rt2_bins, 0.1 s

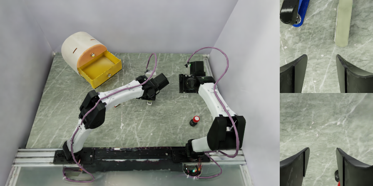R 332 -293 138, 56 1 -83, 2 -100 0, 48. L 308 -64 111, 58 2 -81, -8 -99 -8, 50. Camera -186 4 948, 52 -4 -85, -2 -100 4

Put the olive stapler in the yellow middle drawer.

0 128 128 128 128 128 128 112 129 126 124 128 129 127 108
